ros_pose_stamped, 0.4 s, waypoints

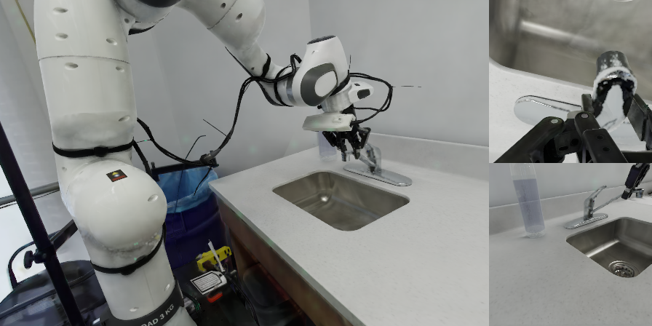R 635 75 128, 31 6 -95, -22 97 -1, 34. Camera 32 -435 396, 41 86 -31, 86 -48 -17
pose: {position: {x: 0.6346, y: 0.0751, z: 0.1277}, orientation: {x: -0.111, y: 0.981, z: 0.013, w: 0.161}}
gripper: {position: 0.0343}

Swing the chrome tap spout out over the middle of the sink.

pose: {position: {x: 0.6170, y: 0.1007, z: 0.1292}, orientation: {x: -0.021, y: 0.990, z: 0.002, w: 0.142}}
gripper: {position: 0.0350}
